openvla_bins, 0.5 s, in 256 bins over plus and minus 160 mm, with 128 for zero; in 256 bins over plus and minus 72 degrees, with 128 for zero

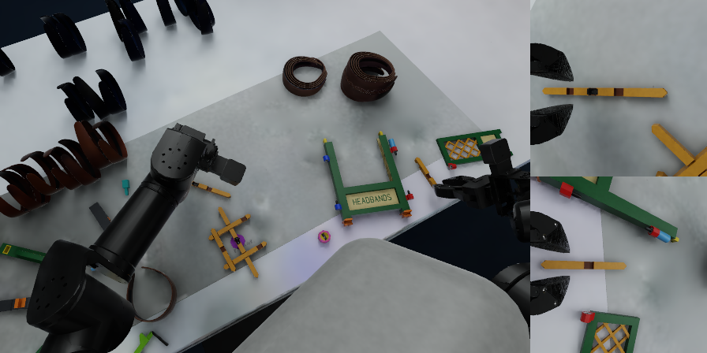R 495 23 896, -21 -9 97, 91 -38 16, 30. L -215 3 883, -24 29 93, -33 87 -36, 30. Camera 872, 0 -38 -93

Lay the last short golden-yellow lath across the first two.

127 127 134 128 129 129 83 128 128 128 128 128 128 83
